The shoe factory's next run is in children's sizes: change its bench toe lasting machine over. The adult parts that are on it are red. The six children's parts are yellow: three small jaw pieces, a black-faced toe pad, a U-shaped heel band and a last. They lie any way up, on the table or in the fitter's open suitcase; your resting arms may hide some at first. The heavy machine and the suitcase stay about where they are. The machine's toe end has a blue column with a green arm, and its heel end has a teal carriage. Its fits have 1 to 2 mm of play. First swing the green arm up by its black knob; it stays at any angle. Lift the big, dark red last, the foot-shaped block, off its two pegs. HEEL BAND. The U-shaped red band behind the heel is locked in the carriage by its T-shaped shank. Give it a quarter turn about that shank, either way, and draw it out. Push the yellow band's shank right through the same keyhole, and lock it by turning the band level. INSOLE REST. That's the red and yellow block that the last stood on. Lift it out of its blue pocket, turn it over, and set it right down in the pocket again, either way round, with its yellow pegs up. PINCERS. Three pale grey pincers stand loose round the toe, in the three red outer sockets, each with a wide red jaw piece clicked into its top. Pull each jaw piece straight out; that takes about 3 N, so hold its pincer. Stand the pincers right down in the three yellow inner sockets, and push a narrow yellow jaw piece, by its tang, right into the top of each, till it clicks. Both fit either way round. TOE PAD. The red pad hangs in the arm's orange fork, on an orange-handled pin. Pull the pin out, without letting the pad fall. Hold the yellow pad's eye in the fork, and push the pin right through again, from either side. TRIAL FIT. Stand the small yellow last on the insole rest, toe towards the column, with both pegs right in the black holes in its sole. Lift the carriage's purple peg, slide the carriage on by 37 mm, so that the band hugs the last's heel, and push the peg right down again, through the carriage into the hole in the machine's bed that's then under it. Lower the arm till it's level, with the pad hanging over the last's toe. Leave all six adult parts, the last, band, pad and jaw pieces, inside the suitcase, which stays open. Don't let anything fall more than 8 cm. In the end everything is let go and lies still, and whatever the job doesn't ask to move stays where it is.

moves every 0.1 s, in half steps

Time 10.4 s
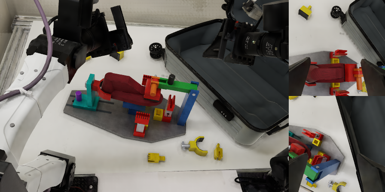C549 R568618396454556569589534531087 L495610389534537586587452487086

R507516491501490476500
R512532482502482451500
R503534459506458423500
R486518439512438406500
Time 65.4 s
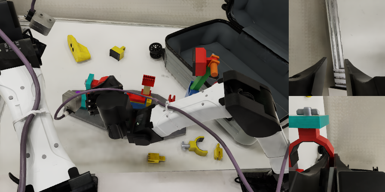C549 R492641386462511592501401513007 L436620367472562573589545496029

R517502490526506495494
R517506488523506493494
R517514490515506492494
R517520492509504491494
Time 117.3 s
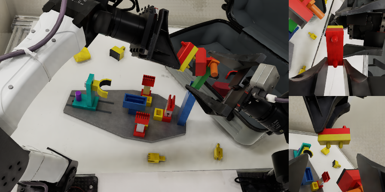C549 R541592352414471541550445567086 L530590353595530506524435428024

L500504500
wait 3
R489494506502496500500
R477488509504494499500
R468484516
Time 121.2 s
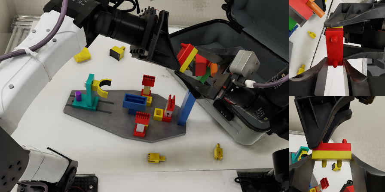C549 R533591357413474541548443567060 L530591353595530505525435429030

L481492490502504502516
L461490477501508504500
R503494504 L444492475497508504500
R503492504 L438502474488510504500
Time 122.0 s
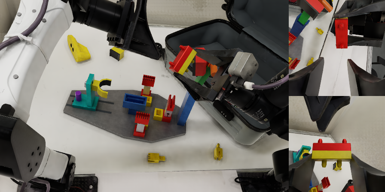C549 R533591356412475541547443567060 L517587356594532510529439426039

R502496502 L441504500491486505500
L430516523494470513500
R492528515507508477490 L406526553494446517500
R484556530512516454490 L384534572495428521500
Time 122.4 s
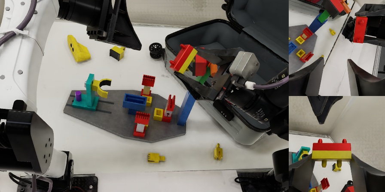C549 R533590356412474541548443567060 L507587362590536524541441431039

R463570541517518431490 L367534574495418521500
R450574547519518415490 L360532569494414519500
R444568548522514406490 L376532551492426513500
R446566547523512402490 L392532536491436507500
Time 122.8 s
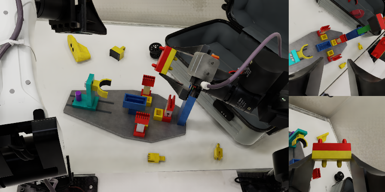C549 R523597362410501544528423558060 L484589375565543563575450457039

R454566546523508402490 L425528516490456501500
R464568545521504402490 L452524502490470499500
R477572543521502400490 L479518495492486497500
R487570540519498403490 L493518491491494495500
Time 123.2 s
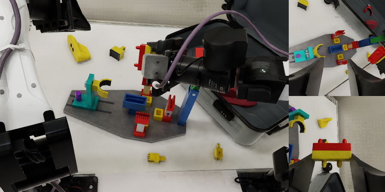C549 R513602368417531546494413549060 L476590377553544572582452469039

R497570537519496401490 L501518490491496495500
R505572536517492401490 L503518490491498493500
R517574534517490399490 L503518490491498493500
R527576533515488399490 L505520489489498493500
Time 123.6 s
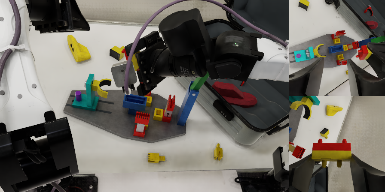C549 R507608372432557546459419541060 L475591377553545572582451470039

R540578529513484397490 L505516491491500495500
R548578526510482396490 L505510491494500497500
R559580522508478392490 L503506492
R569580521506474390490 L503506494
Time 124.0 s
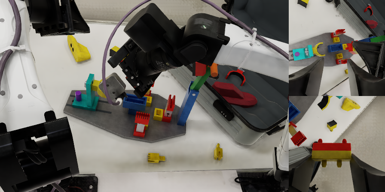C549 R505616376455578544427440531060 L476592376553545572582450471039

R577584518502472389490 L503504494
R583584515498470389490 L502504498
R581584516497472400490
R576582512496472408490
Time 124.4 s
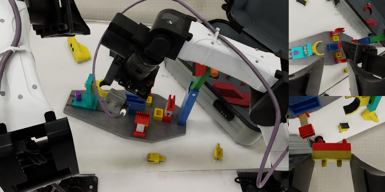C549 R507628379482590539406473519060 L476593376553546571581449472039

R574586510496478420490
R564584510495482432490
R545564508498490456490
R530544510501496476490
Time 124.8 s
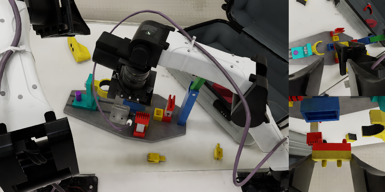C549 R509639380497593535401493512060 L476593376553546571581449472039

R529536506502500482490
R529536504502502486490
R533532502500502486490
R534530500500502486490
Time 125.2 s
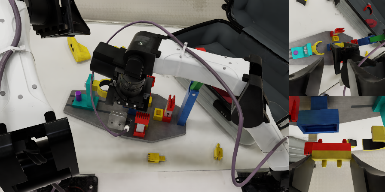C549 R508645381499594535401494511060 L476593376553546571581449472039

R534518498500502488490
R534512496499504490490
R537510493498504488490
R541508491496504486490
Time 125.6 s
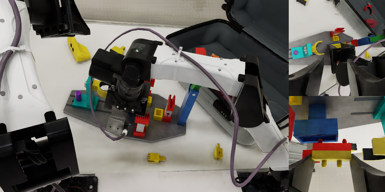C549 R507651381499594535401494511060 L476593376553546571581449472039

R543502490496504486490
R545496490496504486490
R545492490496504486490
R545490492496504486490
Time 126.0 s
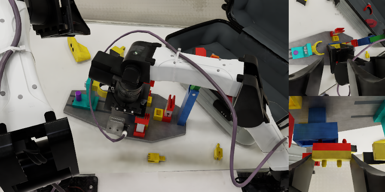C549 R507652381499594535401494511060 L476593376553546571581449472039

R545488492498504486490
R545488492498504486490
R543486492498504486490
R536484495499502490490
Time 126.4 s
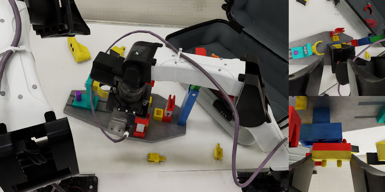C549 R509652380500594534401496512060 L476593376553546571581449472039

R528488496499502490490
R524496497499502490490
R514504500499500492490
R502506502
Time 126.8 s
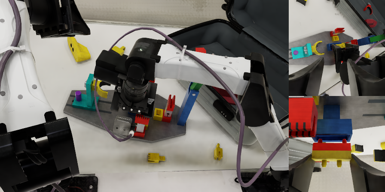C549 R513650379504594533401500513060 L476593376553546571581449472039

R497504504
R495504505
R495504505
R494504503
R492504503
R492504503
R494504503
R492504501
R494504501
R494504501
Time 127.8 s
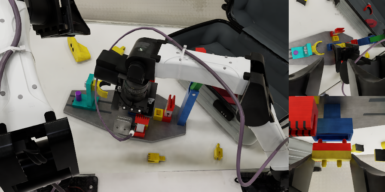C549 R513650380504594533401500514060 L476593376553546571581449472039

R496504501
R496504501
R498504500
R495510505500496498490
R493514509502492498490
R497520508499492496490
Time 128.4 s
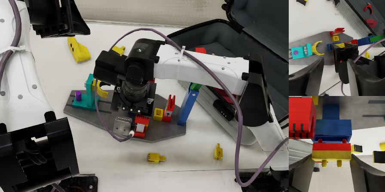C549 R512651380504594534401500511060 L476593376553546571581449472039

R503520508499494496490
R510520503499500494490
R514520498499504494490
R514518496499504494490
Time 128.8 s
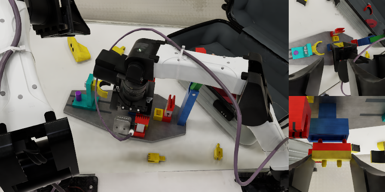C549 R511651381503594534400499510060 L476593376553546571581449472039

R513518494497504494490
R513518494497504494490
R513518494497504494490
R509522495
R506522497498504498490
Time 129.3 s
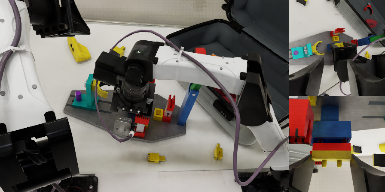C549 R512653381505594534401501511060 L476593376553546571581449472039

R502520498
R504516497
R500510498
R496502497
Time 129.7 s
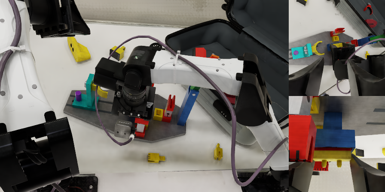C549 R513656381507594534401503512060 L476593376553546571581449472039

R494492497
R497492496
R497492496
R497492496
R497492496
R497494496
R497494496
R497494496
R497494496
R497494496
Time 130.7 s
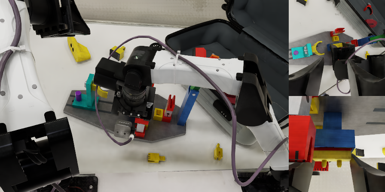C549 R513656381506594534401502512060 L476593376553546571581449472039

R498492498
R500498498
R498502498
R500506498498498500490
R499510496
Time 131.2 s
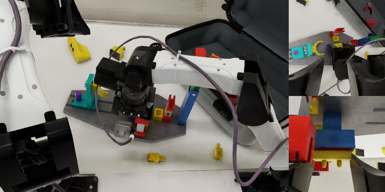C549 R513656381506594534401502512060 L476593376553546571581449472039

R501512494496498497490
R501514494
R501514494496498497490
R501514494
R499510496
R499506496498498498490
R500504498
R498502498500498498490
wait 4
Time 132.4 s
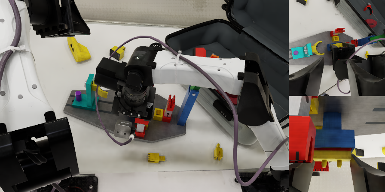C549 R513656381505594534401501512060 L476593376553546571581449472039

R498500500500498498525
R498500502500500500525
R507478491499500496524
R514454480499500492500
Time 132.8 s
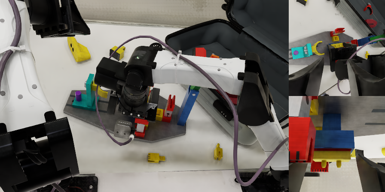C549 R513656381505594533401501512084 L476593376553546571581449472039

R515446474498500488500
R516452470498500486500
R516466468498500486500
R514480470498500484500
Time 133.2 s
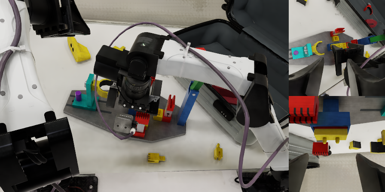C549 R512645378503594534401499511084 L476593376553546571581449472039

R512472468506498487500
R508462467517494488500
R521482443526492480500
R531494425535490473500
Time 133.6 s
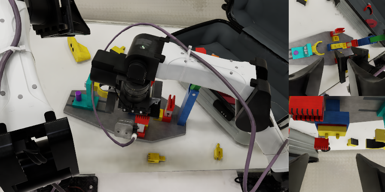C549 R512641371506592538400503507084 L476593376553546571581449472039

R537506416546500480495
R538510418555510489495
R532522421553518503493
R522534422550524512500
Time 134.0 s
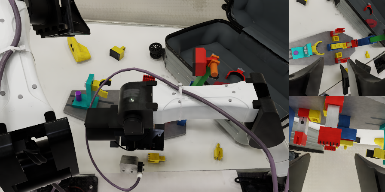C549 R516646356514584552401512506079 L476593376553546571581449472039

R511538428535520520500
R497538432523516523500
R492536471514508516500
R491526507511502511500
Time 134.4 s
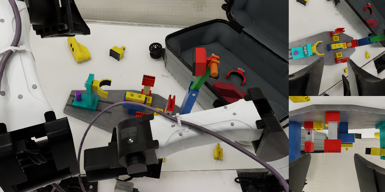C549 R516651343507581559401500512077 L476593376553546571581449472039

R499522540512500502500
R508514558514500498500
R514502561514500496500
R517492554514502496500
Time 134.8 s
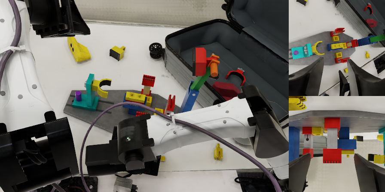C549 R516656349509580559401501514077 L476593376553546571581449472039

R513484537512500498500
R509480523510498501500
R506480515510496499500
R508482515510498499500
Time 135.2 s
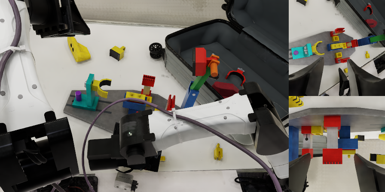C549 R517656350509580560401500514077 L476593376553546571581449472039

R508482515510498499500
R508484515510498497500
R508486513510498497500
R506488511508500499500
